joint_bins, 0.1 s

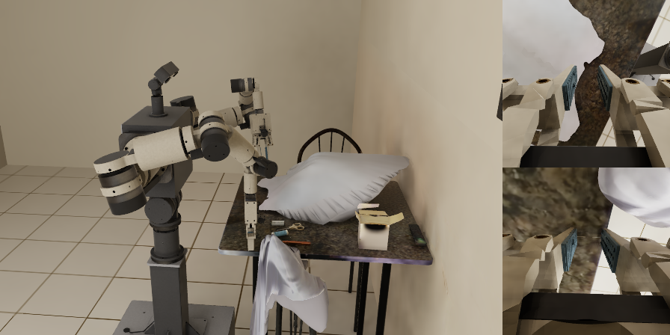R joints 14 99 120 66 -38 46 36, 355 -168 19, 0 0 -100, 14 -99 0, 27. L joints -13 64 -27 -102 -104 100 -15, 366 266 201, 13 -31 -94, -92 -40 0, 24. Camera 514 -1715 876, -10 93 -34, 99 10 0

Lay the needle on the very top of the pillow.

128 128 128 129 128 128 128 84 128 128 128 128 128 128 128 77
